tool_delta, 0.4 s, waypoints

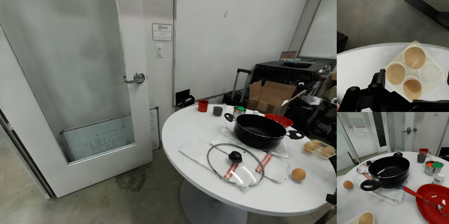R 808 415 511, -2 100 3, -42 2 -91, 84. Camera 516, 0 46 89, 100 -1 0

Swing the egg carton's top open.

R515502518501500502501
